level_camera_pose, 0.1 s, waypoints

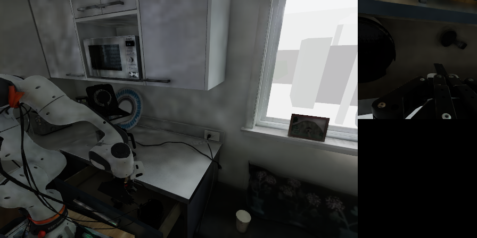R -278 661 683, -16 93 34, -91 -27 31, 0. Camera 885, -1 37 93, 100 2 0
R430665421484593534409473531000

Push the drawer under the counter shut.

R435667411488590543409472532000
